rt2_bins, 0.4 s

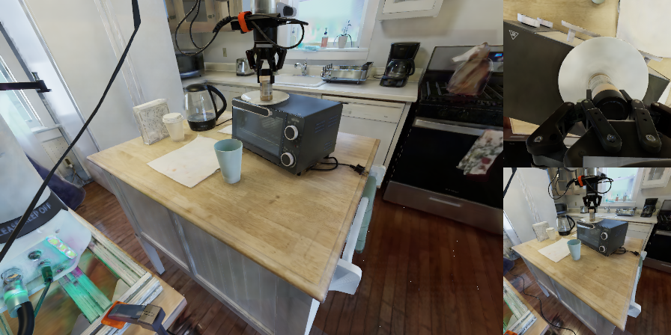R 664 -188 278, 0 -1 -100, -1 100 -1, 46. Camera 0 -550 403, 70 46 -54, 53 -85 -4

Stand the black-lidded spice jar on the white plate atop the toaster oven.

0 124 127 132 127 128 129 7
